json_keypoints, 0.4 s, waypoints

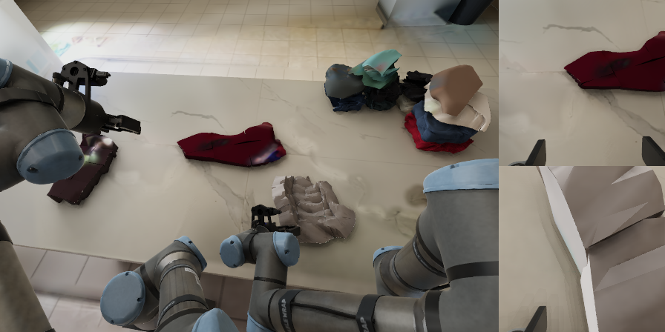R 293 -59 48, 52 -48 -70, -15 -86 48, 87. L 374 407 425, 48 -1 -88, 0 -100 1, 87. Camera 7 4 875, 54 11 -84, 13 -99 -4
{"right": {"points": [230.4, -1.0, 132.4, 300.7, -12.8, 22.0, 285.0, -105.2, 73.8]}, "left": {"points": [316.1, 408.7, 530.2, 373.8, 353.8, 425.6, 373.9, 461.2, 424.4]}}

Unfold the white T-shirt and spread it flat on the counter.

{"right": {"points": [230.0, 0.3, 132.2, 300.2, -9.7, 21.5, 284.5, -103.3, 72.3]}, "left": {"points": [316.1, 408.9, 530.1, 373.8, 354.0, 425.6, 373.9, 461.1, 424.3]}}
